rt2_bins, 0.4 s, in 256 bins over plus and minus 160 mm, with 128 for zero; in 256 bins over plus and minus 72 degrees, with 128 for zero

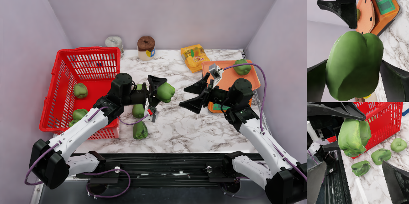R 235 -84 313, 32 95 1, 87 -29 -40, 103. L 262 6 300, 17 -96 -22, -37 14 -92, 87. Camera -159 45 959, 49 0 -87, 0 -100 0

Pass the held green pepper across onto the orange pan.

0 129 128 128 128 128 128 0 128 127 130 127 127 127 142
